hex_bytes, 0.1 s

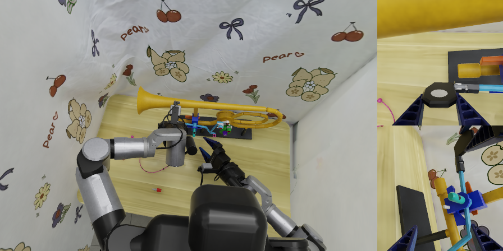R 79 1126 420, -64 21 74, 26 -85 46, 60. L -56 1073 498, -8 71 70, 99 15 -4, 36. Camera 1292, 1 91 41, 100 -1 0

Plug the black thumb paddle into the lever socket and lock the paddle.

8008008008008008006D87E18017F67F58D3803FFF
